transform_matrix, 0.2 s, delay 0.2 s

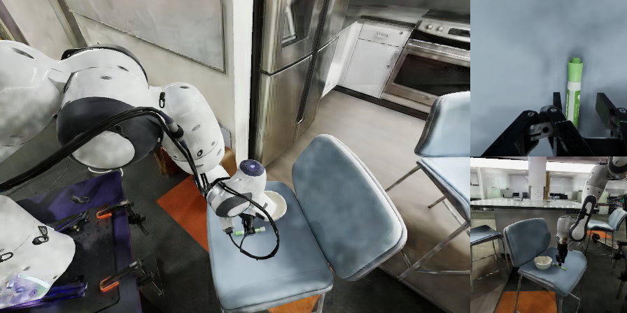R 558 -47 46, -3 2 -100, 26 97 1, 44. Camera 349 -415 849, 30 64 -71, 90 -44 -2
matrix: -0.965 0.260 -0.033 0.558 0.260 0.965 0.022 -0.047 0.038 0.012 -0.999 0.046; gripper: 0.044

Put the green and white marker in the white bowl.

matrix: -0.962 0.272 -0.006 0.567 0.271 0.962 0.003 -0.049 0.007 0.001 -1.000 0.008; gripper: 0.046
